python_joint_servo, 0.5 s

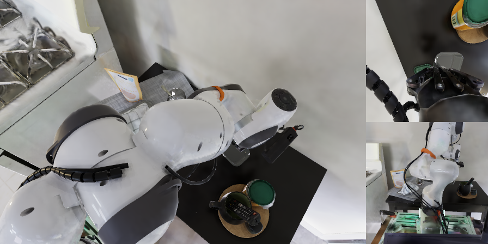R joints -16 34 -1 -102 6 136 -102, 629 -171 83, 0 7 -100, -99 15 1, 2. Camera 232 -205 912, 35 29 -89, 64 -77 -1
arm.servo_j([-0.274, 0.588, -0.013, -1.784, 0.101, 2.365, -1.786])
arm.gripper.move(0.002)

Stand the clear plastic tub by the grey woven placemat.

arm.servo_j([-0.235, 0.457, 0.011, -2.023, 0.055, 2.465, -1.790])
arm.gripper.move(0.000)
